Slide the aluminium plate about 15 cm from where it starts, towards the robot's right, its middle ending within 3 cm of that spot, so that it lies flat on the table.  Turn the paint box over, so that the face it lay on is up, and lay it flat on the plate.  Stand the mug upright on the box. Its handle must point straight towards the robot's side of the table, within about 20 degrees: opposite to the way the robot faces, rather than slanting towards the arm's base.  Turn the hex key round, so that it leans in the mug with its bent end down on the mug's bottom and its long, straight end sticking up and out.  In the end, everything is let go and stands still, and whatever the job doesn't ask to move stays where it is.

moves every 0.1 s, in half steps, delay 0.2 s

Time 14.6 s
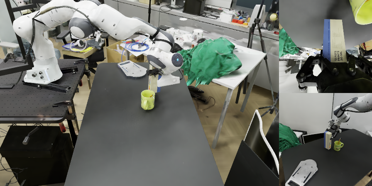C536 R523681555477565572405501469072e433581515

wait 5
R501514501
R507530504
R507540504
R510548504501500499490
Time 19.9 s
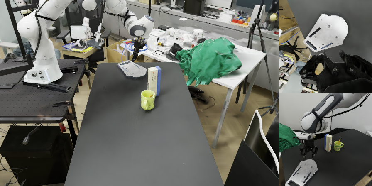C536 R484690622470593520495519402053e431557548

R470530583497472477493
R471532585496470476493
R476530575496472476494
R473532580497472475500
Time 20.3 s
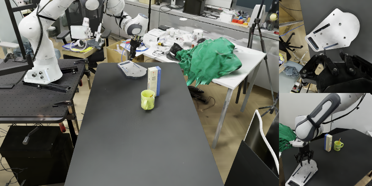C536 R479694634476596512515516403046e430559556

R473534586497470475500e498520555
R477530579499472476500e498522549
R474532585499472476493
R478530586500472477493
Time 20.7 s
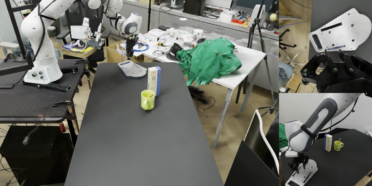C536 R474698642482598506530511405046e430560563

R481530583500474477494
R490522569503482483500
R494520562503484486500
R497516557503486486500
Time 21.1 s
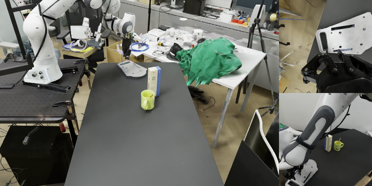C536 R469702652490599501545506411038e428562571

R498516555503488486500
R496516552504488487500
R494516551506490489500
R496514547506492489500
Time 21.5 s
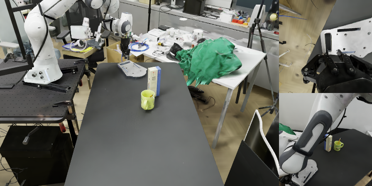C536 R468703655493600499551503414038e427564575

R497514545506494489500
R497512545506494489500
R496512547507494490500
R497510542506494492500
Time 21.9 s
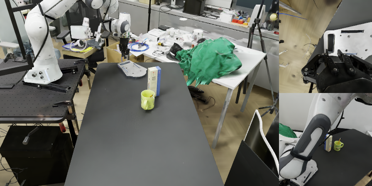C536 R467705658496600498554501416038e427565578

R500508537507496493500
R501508533507498493500
R503506528506500494500
R501506527506500494500
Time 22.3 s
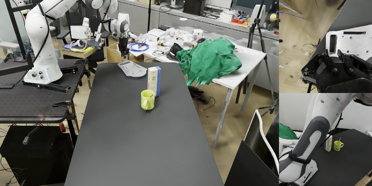C536 R466705659497600498556500417038e426565579

R500506528507500496500
R498506527507500496500
R497504520
R499502510
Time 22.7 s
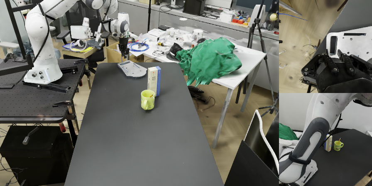C536 R466706662499600499557500418038e426566580

R499498504
hold
hold
hold
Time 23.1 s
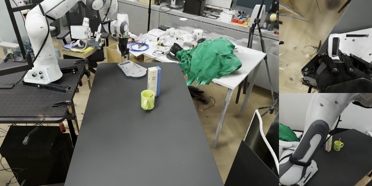C536 R466706663500600501556501417038e426567580

hold
R499498496
R499500496
R499500496
R497500497
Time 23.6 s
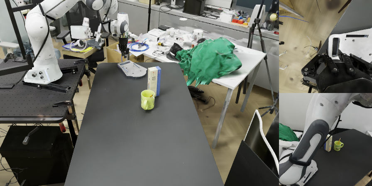C536 R467706663500600501556501417038e426567580

R496500499
R496500499
R497500497
R497502497
R497500497
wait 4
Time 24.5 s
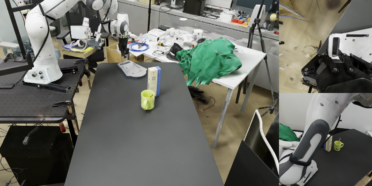C536 R466706663499600501556501417038e427567580

R503516503
R507532507
R508544509
R511552511
R514552511
R514550514
R515546516
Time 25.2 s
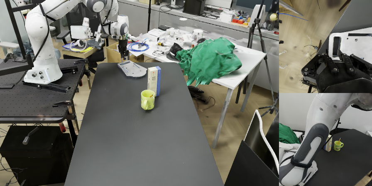C536 R465711662498600500556501417038e428570580

R515542516
R517532517
R515528516
R514526514
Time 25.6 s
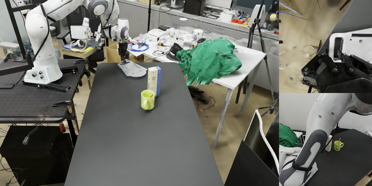C536 R465717662497600500557502418038e429574581

R514524511
R510522507
R506520506
R504518504
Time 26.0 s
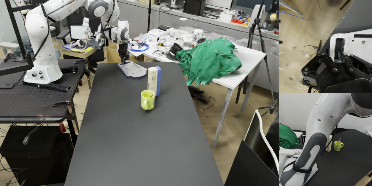C536 R465719662497600500557502418038e429576582

R506514506
R507510507
R508506506
R508506506
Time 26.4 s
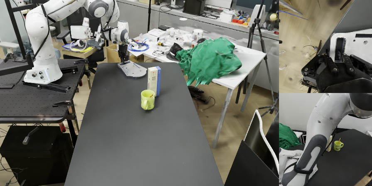C536 R464721662497600501557502418038e429577582

R508506506
R508504506
R506502506
R506500506
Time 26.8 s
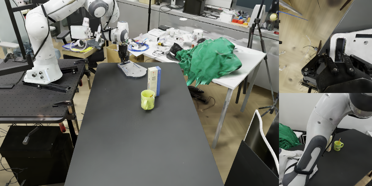C536 R465721662499600501557502418038e429577583

R506500503
hold
hold
hold
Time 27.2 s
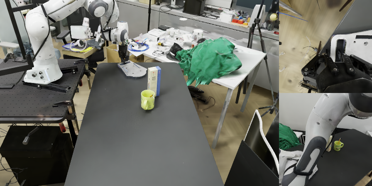C536 R466721663500600501556501417038e428577584

hold
hold
R497502500499498501461
R497500500499498501461
R497494500499498501464
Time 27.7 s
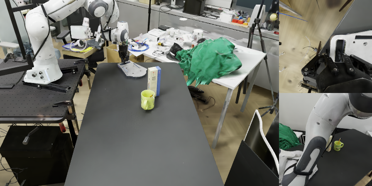C536 R466722663500600501556501417031e428578584

R497486500499498501474
R500482497499498501480
R499476496499500501480
R500474494499500501480
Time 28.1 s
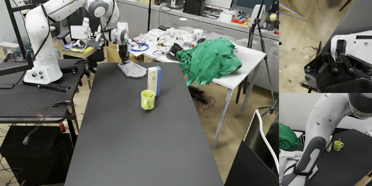C536 R466722663500600501556501417021e428578584

R500472492
R499472490
R500472489
R499472484
R499472482
R500472477
R500472472
R500472463
R499474456
R497474443
R496476434
R496476422499500501490
R495476415
